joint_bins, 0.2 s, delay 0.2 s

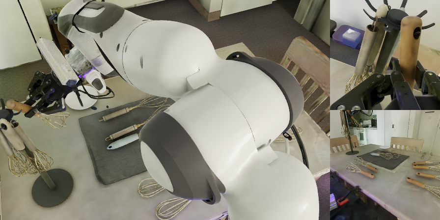R joints 30 14 -17 -108 73 106 45, 557 356 367, -13 88 -45, 94 25 22, 23. Camera -28 204 958, 59 -24 -77, -37 -93 0

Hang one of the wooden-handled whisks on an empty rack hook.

128 127 128 127 128 128 128 98
